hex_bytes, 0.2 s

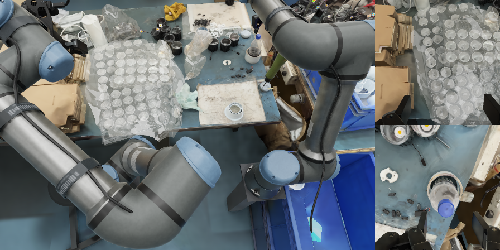R 360 765 930, 0 100 0, 91 0 42, 57. L -389 531 534, -4 87 49, 100 0 10, 88. Camera 961, -1 89 46, 100 1 0

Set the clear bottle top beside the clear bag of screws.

80B7EF88180A7E8800846800800800800800800000
